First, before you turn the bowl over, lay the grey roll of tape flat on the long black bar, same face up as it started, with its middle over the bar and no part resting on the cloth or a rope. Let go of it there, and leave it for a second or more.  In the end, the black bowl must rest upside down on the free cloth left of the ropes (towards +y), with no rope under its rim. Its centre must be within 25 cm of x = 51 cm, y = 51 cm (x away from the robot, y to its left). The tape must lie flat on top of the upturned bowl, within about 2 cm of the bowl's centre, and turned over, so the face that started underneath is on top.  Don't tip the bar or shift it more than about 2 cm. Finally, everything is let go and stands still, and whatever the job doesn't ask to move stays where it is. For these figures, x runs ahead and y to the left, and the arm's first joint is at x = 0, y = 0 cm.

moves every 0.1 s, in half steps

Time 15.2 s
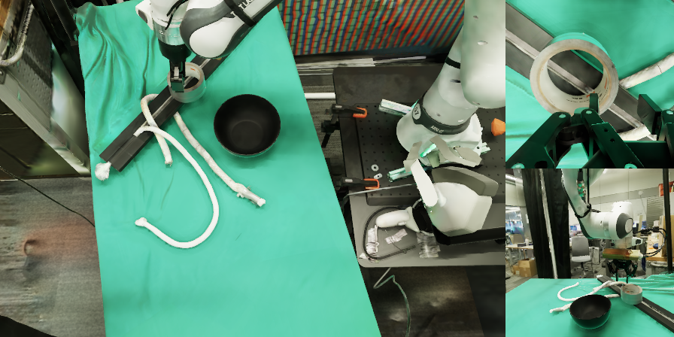C565 R455695398490600498504499400040e568576390

R592460505468456549500
R585476512478466541500
R581482515484468540500
R563488510490474534500
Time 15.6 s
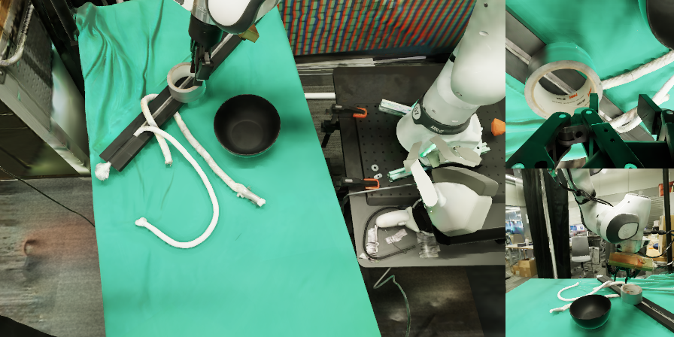C565 R467689398472593477526484405040e582568392

R562492507486472536500
R551496509490478534500
R560500515487474539500
R551500514489478531500
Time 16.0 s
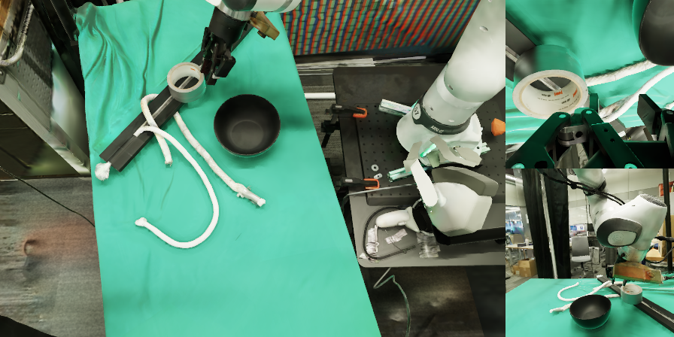C565 R474689398462585465541481411040e588565392

R564504511484470540500
R574508510477462547500
R579512511473460552500
R577514517476462551500
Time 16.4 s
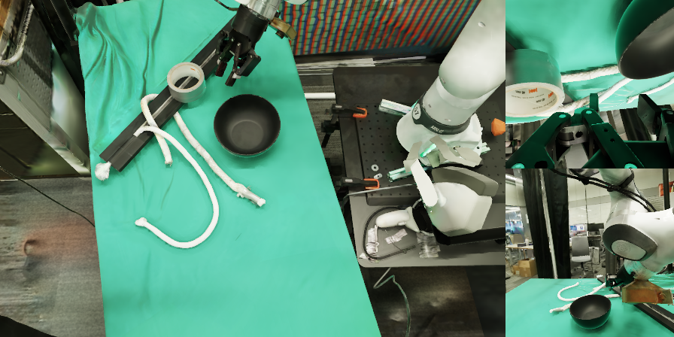C565 R484690398455571446561480423040e591565394

R557512518482474543500
R536510514487482535500
R513508506493490522500
R501506503497496515500
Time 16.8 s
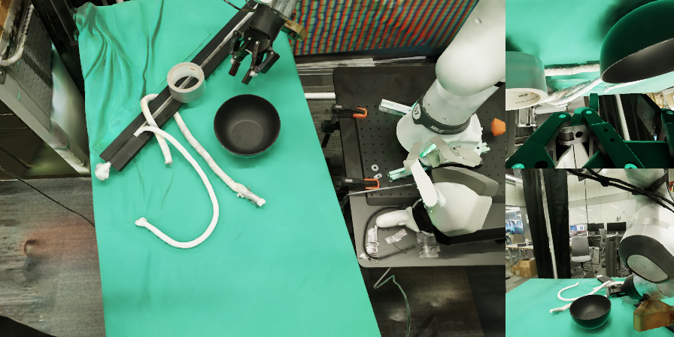C565 R491691399453561436571484432040e591565399

R493502503500500512500
R491500506499502509500
R492502509500504507500
R492502509500504507500
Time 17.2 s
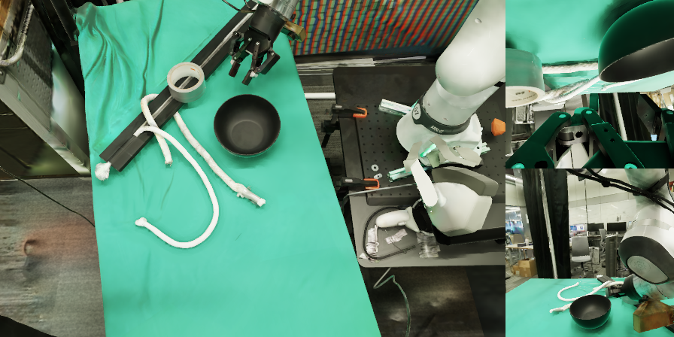C565 R491691399452560436572485433040e591565399

R493504510500504507500
R496504509
R500506507
R502506504
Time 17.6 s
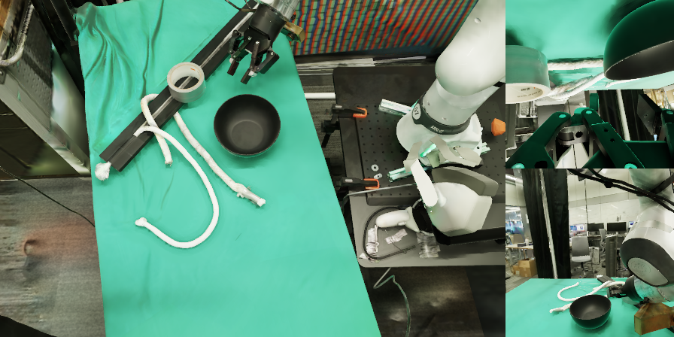C565 R490691400450558436572487432040e591566400

hold
hold
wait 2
R495508492
R492516487
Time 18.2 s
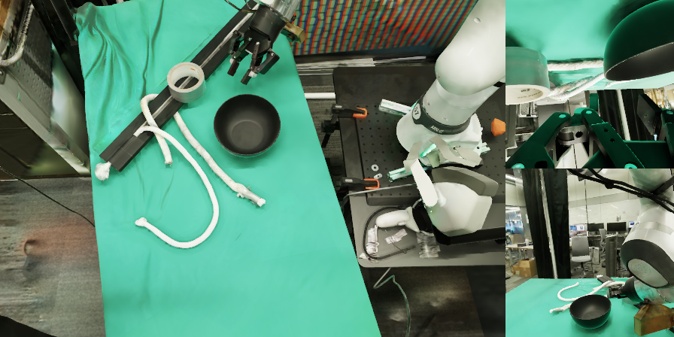C565 R490692400450558436572487432040e591566401

R480536475504500498500
R471554464
R464564456
R458568451
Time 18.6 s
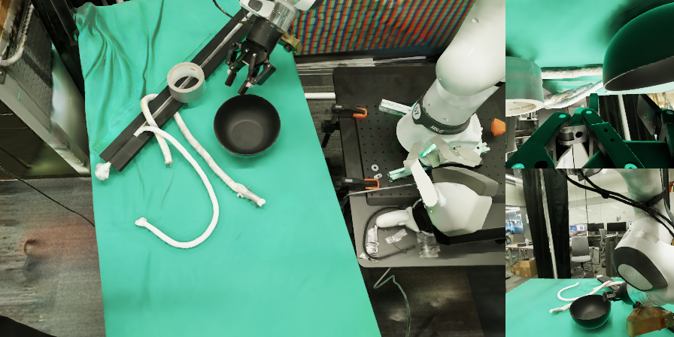C565 R488698394450559437571487431040e587568402

R455560459
R452552467
R459538478
R465528487
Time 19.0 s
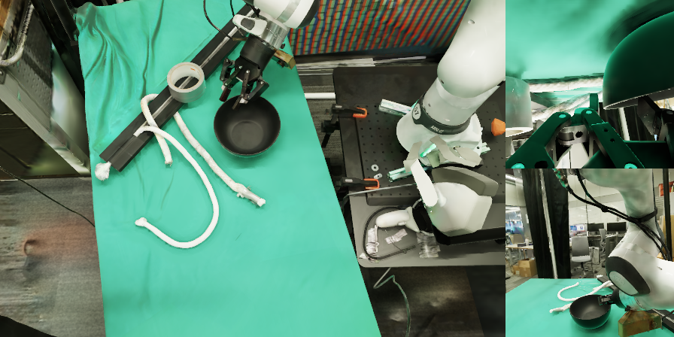C565 R484705388451559436572486432040e582572406

R473516497503500499460
R478510500503500499460
R482504502503500499462
R484504502503500499471
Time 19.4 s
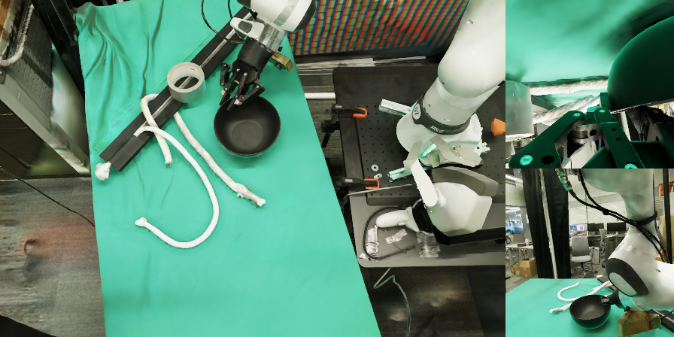C565 R483706388451559436572486432016e580573407

R484504502503500499479
R487504501503500499488
R488504500503500499495
R493504500501500498495
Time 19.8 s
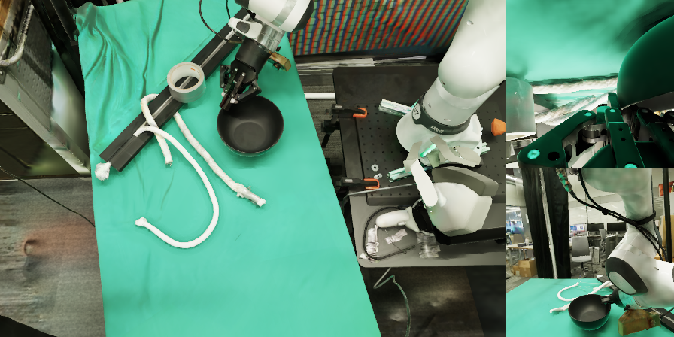C565 R482706388451560437572488432005e580573406

R494504501501500498495
R498504503
R501502503
R502502504
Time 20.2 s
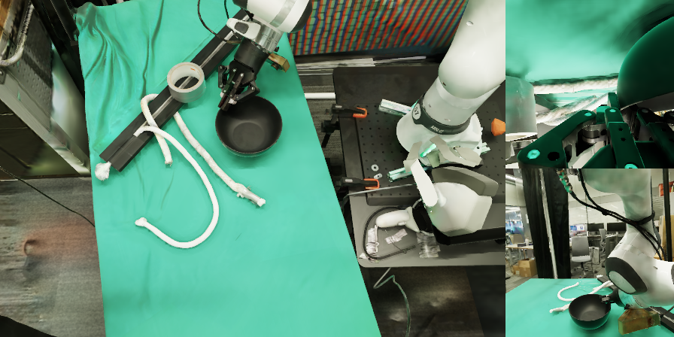C565 R481706388451560437572487432005e579573406

R502502504
R503502502
R503502502
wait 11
R503490499
R503480499
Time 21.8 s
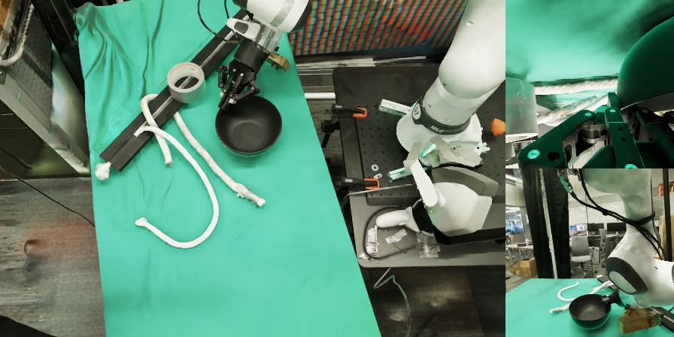C565 R481706388451560437572487431005e579573406

R504454493497502498495
R504428486493504496495
R506404454481512485495
R511386421469520475495
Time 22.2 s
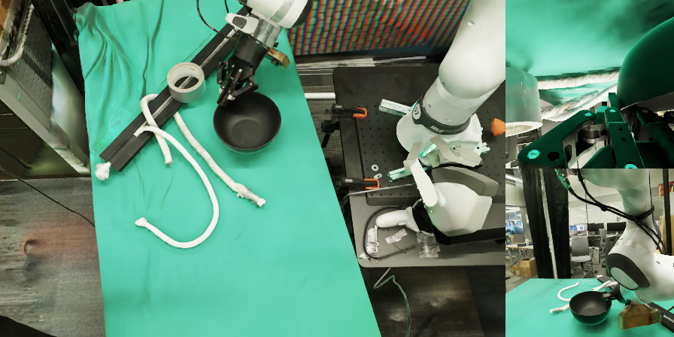C565 R480702388451560437569481430005e581571404

R521392375453532458495
R527406341440540445495
R531422320431546434495
R533432314426550426495
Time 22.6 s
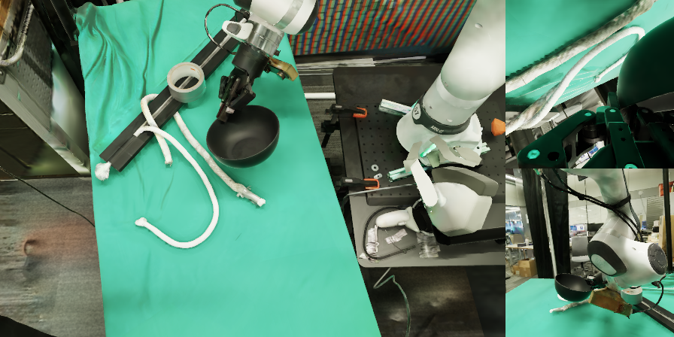C565 R482693371454556431550451428005e585567396

R533442317425550421495
R530446322426550419495
R528452325426546416495
R525458325427544414495
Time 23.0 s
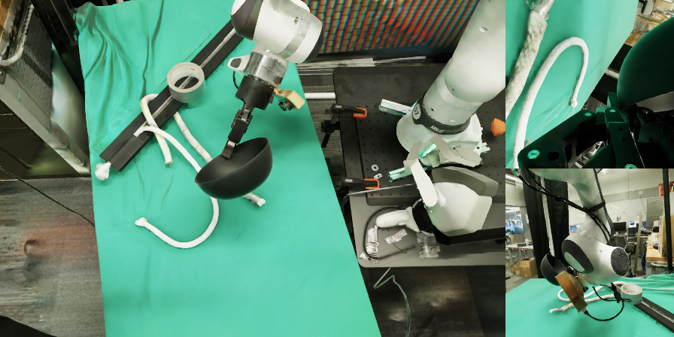C565 R486689345459548423506417445005e586566389

R523466329426542412495
R520474329428540408495
R518486328428536406495
R516496329429534404495
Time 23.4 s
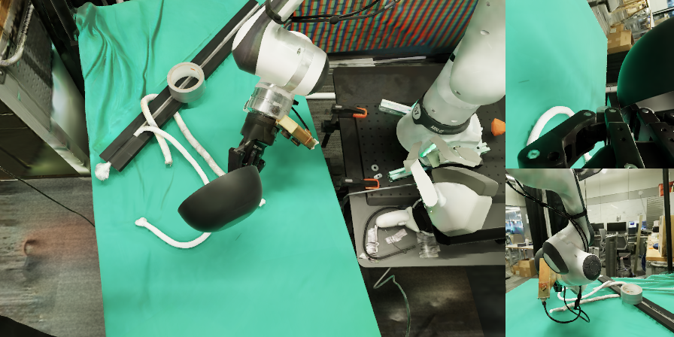C565 R490687321464540416457413477005e583566385

R508504329431532400495
R500510331432530399495
R497520331436526397495
R493526331437524395495
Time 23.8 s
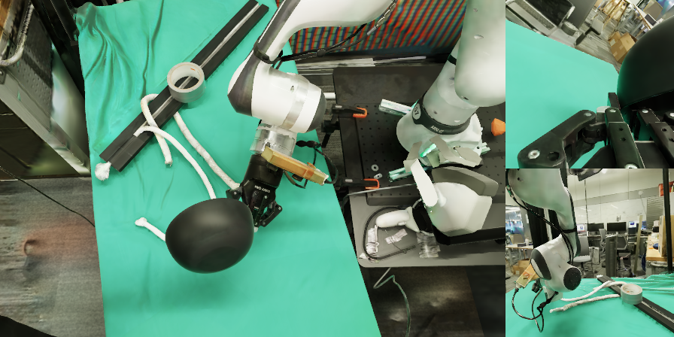C565 R495690297470530409419442508005e572572385

R491532330439522391495
R490536329442520391495
R486542341448516397495
R486544353452514405495
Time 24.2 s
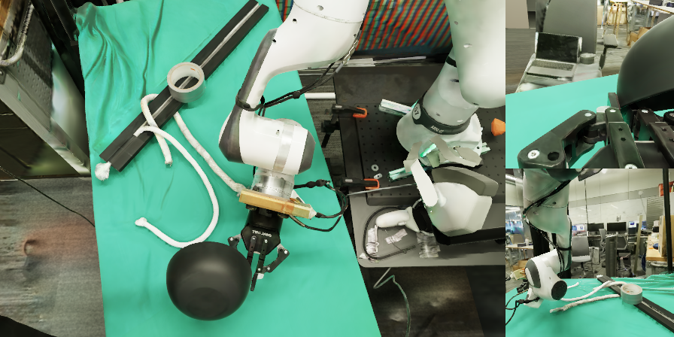C565 R499700272478519404403501522005e554589385

R479546386462514426495
R476548415469512444495
R472538448480510465495
R469530470486508481495
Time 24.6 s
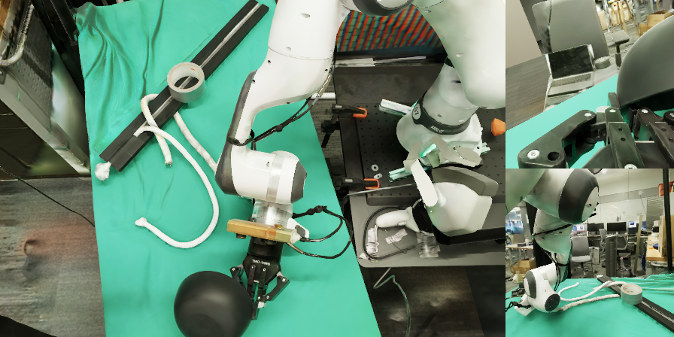C565 R500709262480514403407528524005e544603383

R471508482489506491495
R477494485492504495495
R480486487493504496495
R484486487495504497495
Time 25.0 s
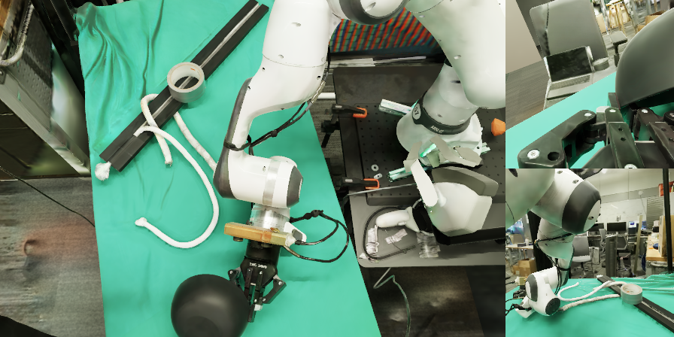C565 R498713261479512403408531524005e542608383

R486484489496504495495
R486484489496504495495
R488484490496504495495
R488484490496504495495
R487486491496504495495
R488486492
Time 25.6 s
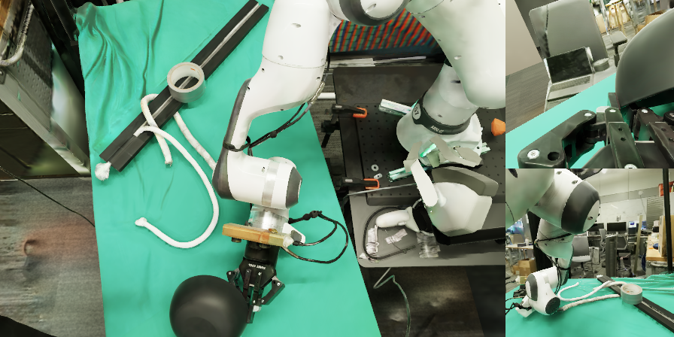C565 R497712260478512403409533524005e542608382

R492488495
R495488497
R498490499
R500490500
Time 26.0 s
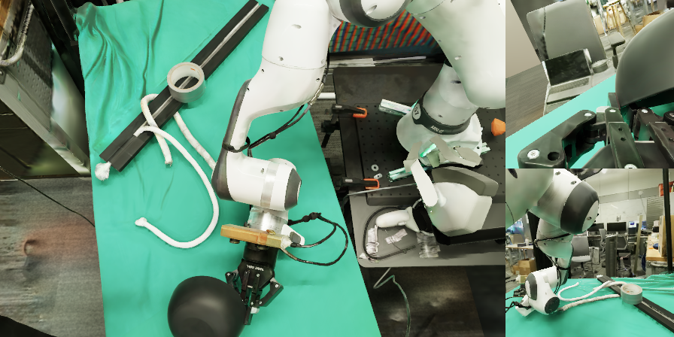C565 R496712259477511403409534525005e542608382

R500492500
R502492501
R502492501
R502492501
R502494501
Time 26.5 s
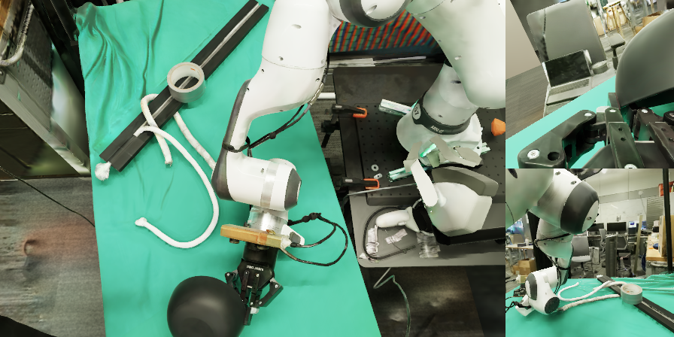C565 R496711259477511403409534525005e542608382

R502494501
R502496501
R503496502
R503496502
R503498502
R503500502
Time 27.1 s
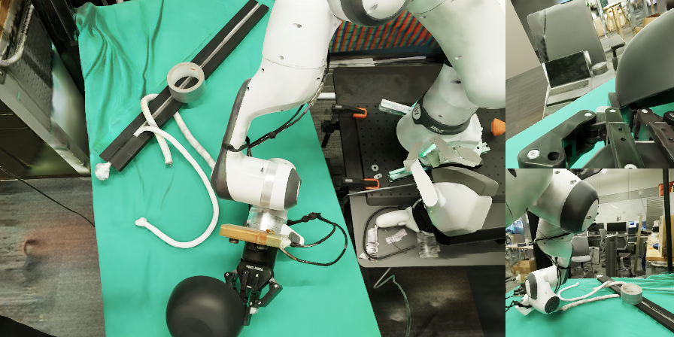C565 R496711259477510403409534525005e542607382

R505500503
R505500503
R503500502
hold
hold
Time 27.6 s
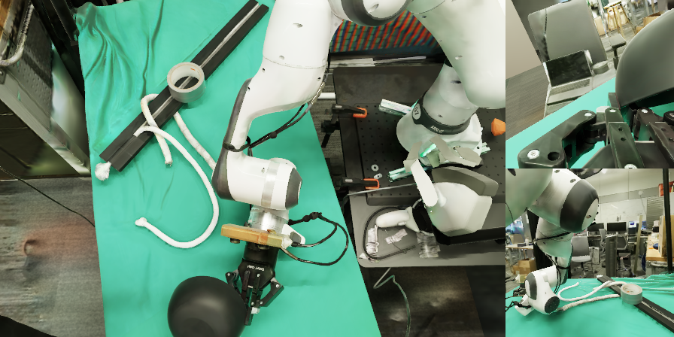C565 R496711259477511403409534525005e542607382

hold
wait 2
R499500502499500502514
R500500500499500502496
hold
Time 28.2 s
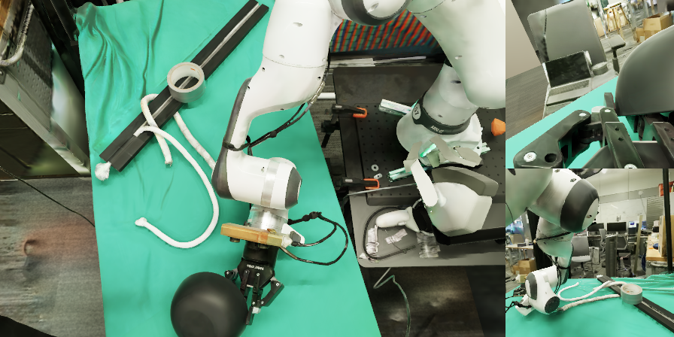C565 R496710259477510403409533525009e542607382

R501502498500500500492
hold
hold
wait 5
R500504500503500499507
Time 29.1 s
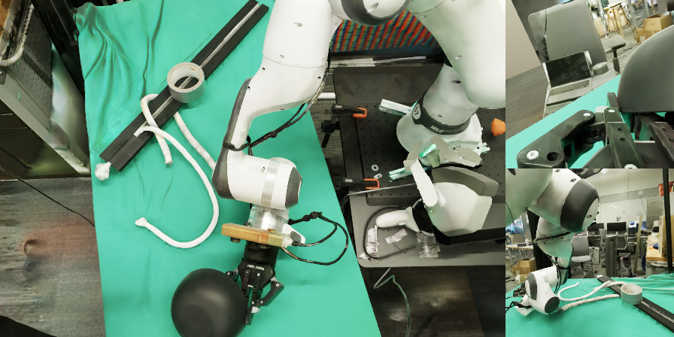C565 R496710259477510403409533525006e542607382

R499506502504500500507
R500516504513498501513
R500526507522498500507
R501536513532498502509
